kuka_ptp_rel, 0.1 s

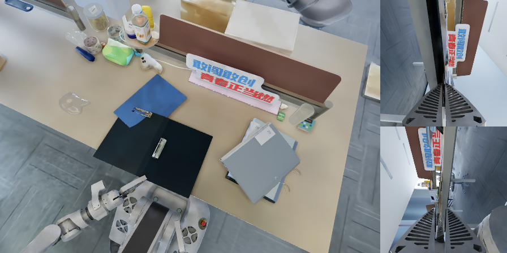R joints -116 -14 5 -85 71 -29 59, 120 -114 5, 79 61 0, 0 0 -100, 22. L joints 112 16 1 -96 -87 22 -35, 223 103 19, 85 -52 -8, 8 -3 100, 3. Base. Camera 212 -126 949, 32 14 -93, 41 -91 0

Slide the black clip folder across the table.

R: GRIP(22.9)
L: PTP_REL {A1 0.00, A2 0.01, A3 0.32, A4 1.48, A5 0.56, A6 -0.38, A7 -2.23}
L: GRIP(0.0)
